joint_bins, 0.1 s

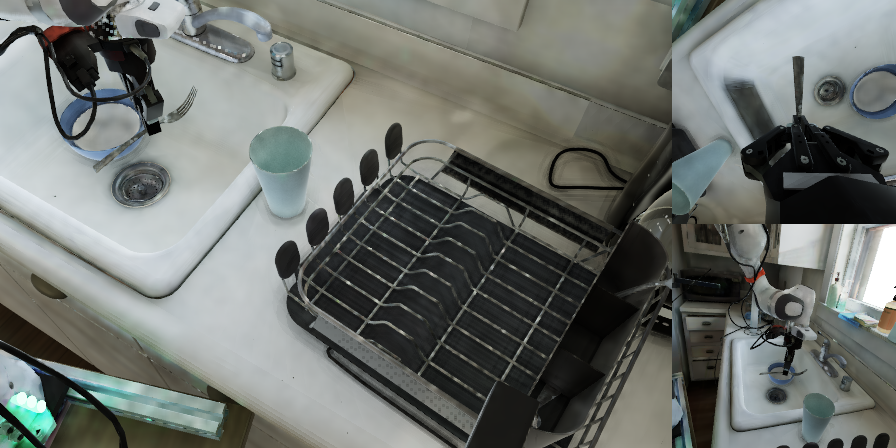R joints -20 5 13 -140 -8 136 43, 442 -65 65, -15 -6 -99, 66 74 -14, 9. Camera -128 -498 756, 54 13 -83, 23 -97 0

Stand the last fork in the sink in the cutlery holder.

126 116 128 127 122 120 135 0
